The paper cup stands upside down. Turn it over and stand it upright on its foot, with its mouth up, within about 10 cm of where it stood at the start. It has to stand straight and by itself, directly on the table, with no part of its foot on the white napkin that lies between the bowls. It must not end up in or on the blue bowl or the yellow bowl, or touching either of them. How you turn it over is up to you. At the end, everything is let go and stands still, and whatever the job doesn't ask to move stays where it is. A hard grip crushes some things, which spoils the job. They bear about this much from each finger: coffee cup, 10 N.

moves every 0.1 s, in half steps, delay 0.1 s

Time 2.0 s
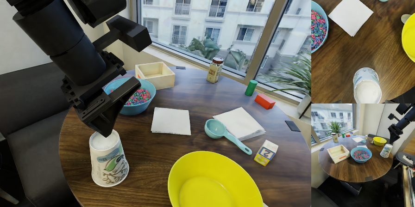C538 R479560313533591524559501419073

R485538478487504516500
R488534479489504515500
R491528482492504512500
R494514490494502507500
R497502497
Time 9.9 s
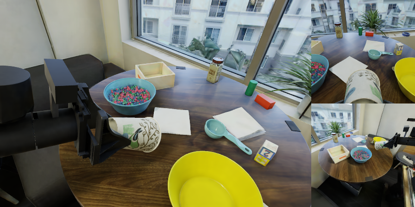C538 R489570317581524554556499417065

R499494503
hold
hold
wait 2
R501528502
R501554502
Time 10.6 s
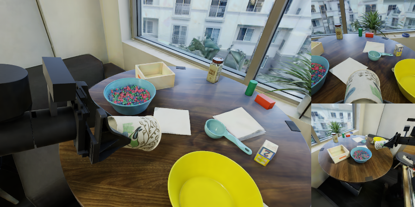C538 R489569317581523554556499417065

R491574495
R480598488496500506500
R466600479495500509500
R462584474
R465570477
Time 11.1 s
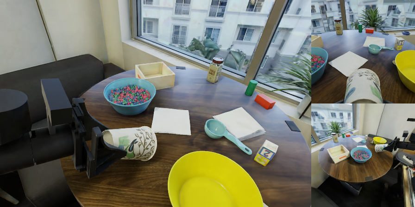C538 R485578315581521555556499417065

R468578478
R476578483496500506500
R479580485493500509500
R482570488492500512500
R486556491492500512500
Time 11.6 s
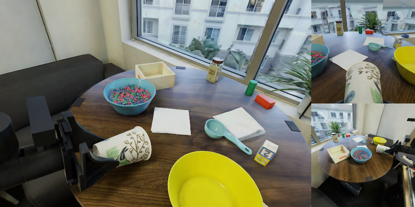C538 R482584313582517555556499417065

R488548492494500511500
R488548492494500511500
R488548492494500511500
R488548492492500512514
R488544492494500511509
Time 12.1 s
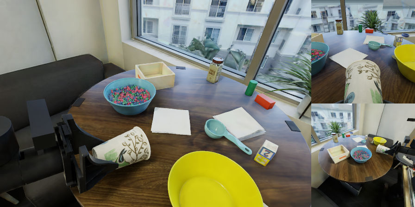C538 R482586313581518555556499417067

R491530495495500509507
R497516497
R500504500
hold
R497496499491500514500
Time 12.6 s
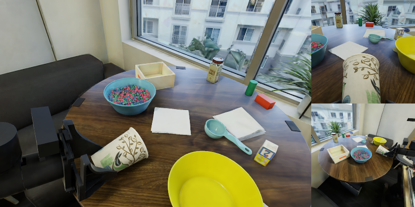C538 R481589312581522555556499417074

R494490496480500527500
R495476498475500535500
R501452502475500535500
R497464497473500541500
R482488488467500547500
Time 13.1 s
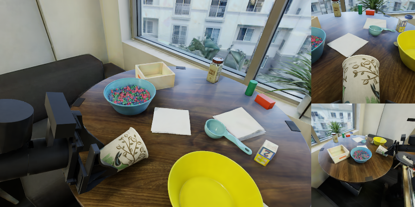C538 R482585313576541551556499417074

R474502482465500552500
R469500480465500552500
R474490482466500550500
R474494482466500550500
R474506482465500552500
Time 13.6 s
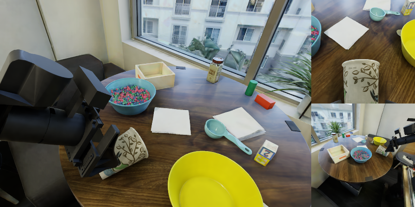C538 R482581313561567541556499417074

R468514478462500556500
R468512478462500556500
R468506478463500553500
R469500480465500552500
R469498480466500550500
